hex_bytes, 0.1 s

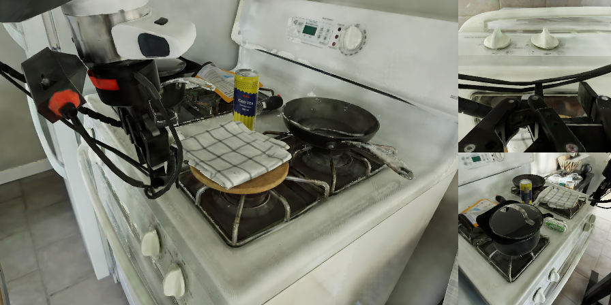R -106 257 368, 10 99 8, -56 -1 83, 44. Camera 351, 2 53 85, 100 -4 0

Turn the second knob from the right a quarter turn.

8547FF8718037F57FF806
